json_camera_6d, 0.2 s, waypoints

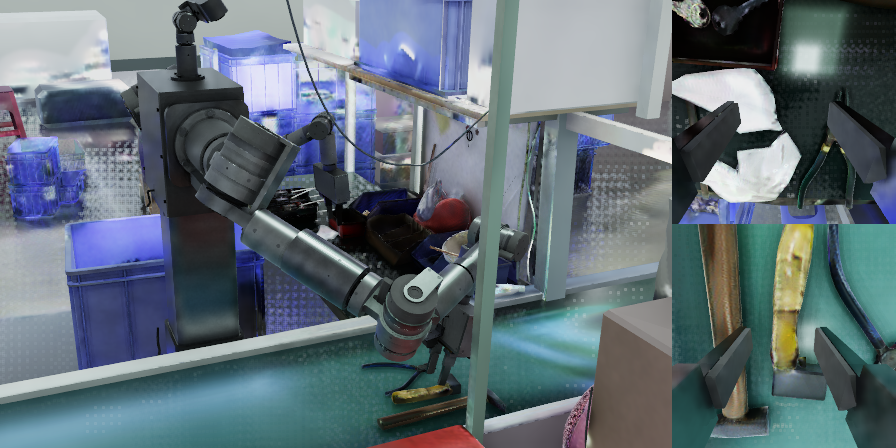R 200 296 1568, -24 94 23, -38 -31 87, 39. L -3 -18 2370, 9 92 39, 43 31 -85, 56. Camera 871, 0 -94 -34
{"right": {"position": [0.200, 0.296, 1.568], "rotation": [-0.894, -0.120, -0.432, -0.379, -0.310, 0.872], "gripper": 0.039}, "left": {"position": [-0.003, -0.018, 2.370], "rotation": [0.897, -0.245, 0.368, 0.433, 0.313, -0.845], "gripper": 0.056}}

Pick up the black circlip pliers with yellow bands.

{"right": {"position": [0.200, 0.296, 1.568], "rotation": [-0.894, -0.121, -0.432, -0.380, -0.310, 0.872], "gripper": 0.039}, "left": {"position": [-0.019, 0.013, 2.328], "rotation": [0.893, -0.170, 0.416, 0.449, 0.302, -0.841], "gripper": 0.056}}
